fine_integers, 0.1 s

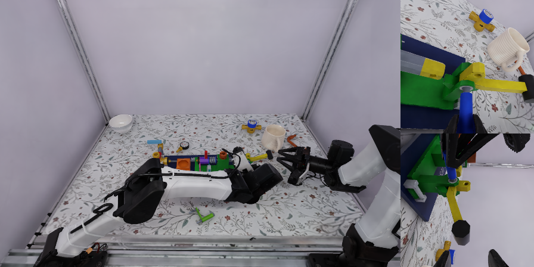R 334 -285 121, 45 89 -10, 1 11 99, 36. L 298 -165 88, 87 -23 -45, 3 -86 50, 12. Camera -173 6 660, 77 2 -64, 1 -100 -2
33368,-28502,12052,4456,20566,18438,3599,29797,-16459,8789,23205,3996,13296,1208

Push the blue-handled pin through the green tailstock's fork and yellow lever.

32712,-29429,12318,4425,20476,18395,3646,30200,-16343,8768,23169,4088,13231,0
